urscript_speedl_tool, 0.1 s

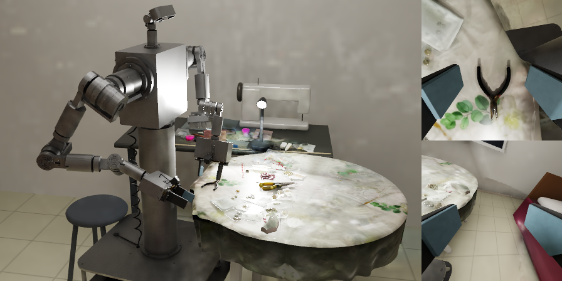R -81 714 1381, 88 37 -31, -22 -26 -94, 82. L -5 807 1789, -15 94 -31, -88 2 48, 78. Camera 869, 0 34 94, 100 0 0

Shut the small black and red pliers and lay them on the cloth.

speedl(in_tool([0.000, 0.000, 0.000, 0.00, 0.00, 0.00]), a=5) # right
rq_move(0) # right
speedl(in_tool([-0.006, 0.001, 0.010, 0.00, 0.00, 0.00]), a=5) # left
rq_move(18) # left
